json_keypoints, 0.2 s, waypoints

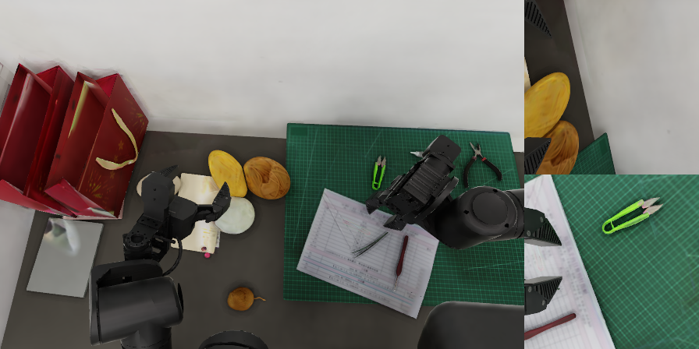R 316 -67 52, 0 0 -100, -64 -77 0, 38. L 371 342 116, 78 -23 -59, -28 -96 0, 108. Camera 131 207 856, 32 1 -95, 5 -100 1
{"right": {"points": [316.0, -67.3, 172.4, 334.1, -44.7, 52.4, 297.2, -89.5, 52.4]}, "left": {"points": [277.9, 369.2, 186.3, 352.9, 280.9, 115.3, 389.0, 403.5, 115.8]}}

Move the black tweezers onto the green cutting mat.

{"right": {"points": [289.0, -64.0, 173.5, 309.0, -43.0, 53.6, 268.9, -84.4, 53.5]}}
